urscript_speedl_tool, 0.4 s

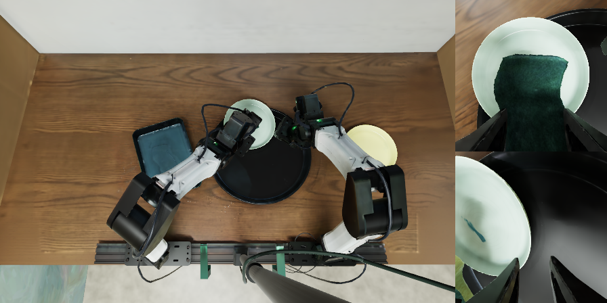R 174 854 340, -32 91 27, 84 41 -36, 29. L 44 824 336, 31 77 55, 78 13 -62, 51. Camera 922, 0 95 31, 100 0 0

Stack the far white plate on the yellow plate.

speedl(in_tool([0.006, -0.010, 0.066, 0.01, -0.03, 0.00]), a=5) # right
rq_move(180) # right
speedl(in_tool([0.000, 0.000, 0.000, 0.00, 0.00, 0.00]), a=5) # left
rq_move(227) # left
